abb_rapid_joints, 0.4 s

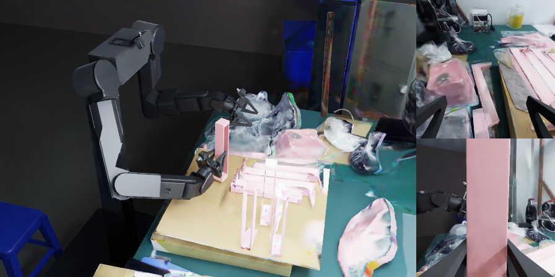R joints -26 25 59 -73 -25 31 -45, 386 5 238, 27 89 38, 96 -28 -1, 38. L joints -5 -10 7 108 11 -2 -35, 441 279 243, 94 1 -35, 1 -100 -1, 99. Camera 854 -1473 1361, -27 78 -56, 94 33 0
T_ROB_R: MoveAbsJ [-25.6,25.0,58.6,-72.8,-24.9,31.3,-45.3], vmax, fine, tool0;
T_ROB_R: g_MoveTo 37.9;
T_ROB_L: MoveAbsJ [-4.6,-10.0,7.1,107.7,11.2,-2.1,-34.8], vmax, fine, tool0;
T_ROB_L: g_MoveTo 99.3;

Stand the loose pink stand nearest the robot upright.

T_ROB_R: MoveAbsJ [-25.7,24.2,59.3,-69.9,-23.4,31.8,-47.4], vmax, fine, tool0;
T_ROB_R: g_MoveTo 0.0;
